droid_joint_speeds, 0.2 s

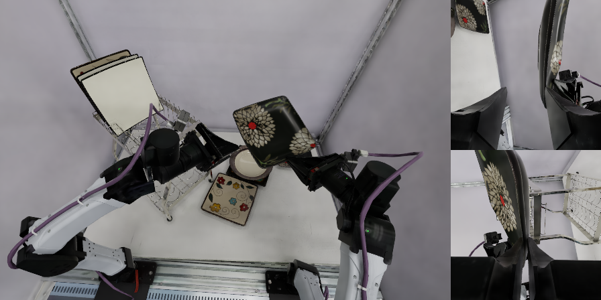R joints -16 51 79 -42 -47 78, 235 -224 444, 85 51 -16, -12 -10 -99, 5. L joints -58 81 102 -31 -16 -69, 244 -47 457, 73 -65 -21, -14 -43 89, 50. Camera -99 -57 874, 64 3 -77, 6 -100 1

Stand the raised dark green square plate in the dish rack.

[-0.04, 0.01, 0.03, -0.05, -0.07, -0.04, 1.00, 0.00, 0.01, 0.02, -0.03, -0.01, 0.00, 0.45]
